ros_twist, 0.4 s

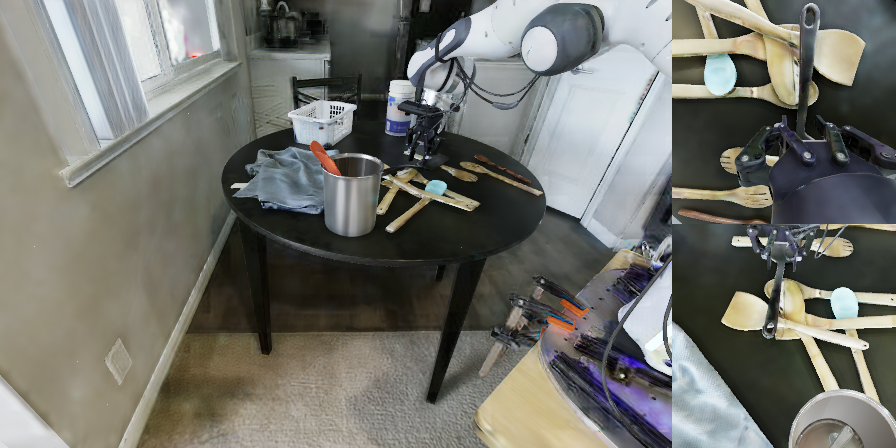R 710 -194 36, -2 23 -97, 100 0 -2, 53. Camera 68 655 456, 65 -52 -55, -61 -79 2

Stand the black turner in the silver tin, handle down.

twist: {linear: {x: 0.000, y: 0.000, z: -0.019}, angular: {x: 0.00, y: 0.00, z: 0.01}}
gripper: {position: 0.052}
